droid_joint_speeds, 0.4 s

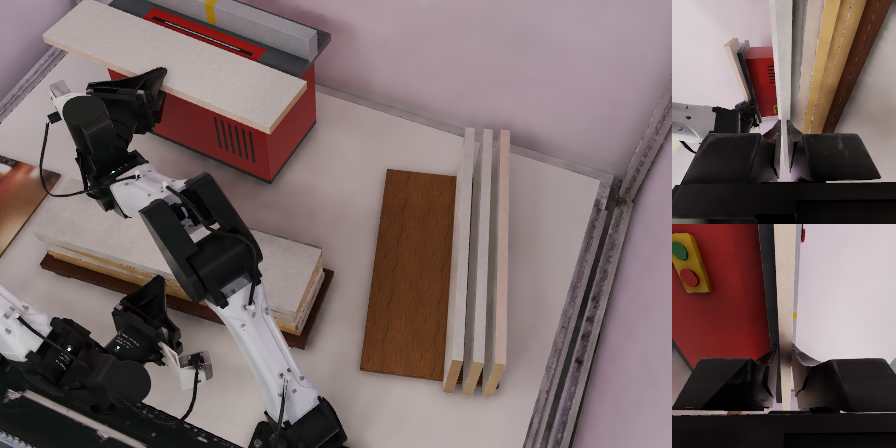R joints 57 126 92 32 46 -88, 430 107 240, 98 21 -2, 2 0 100, 15. L joints -95 106 46 14 -78 45, 141 -18 119, 96 -23 -14, -14 1 -99, 4. Camera -309 -439 1073, 55 18 -82, 31 -95 0

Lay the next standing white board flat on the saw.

[0.00, 0.00, -0.01, 0.00, 0.00, -0.01, 0.39, 0.00, 0.00, 0.00, 0.00, 0.00, 0.00, 0.94]
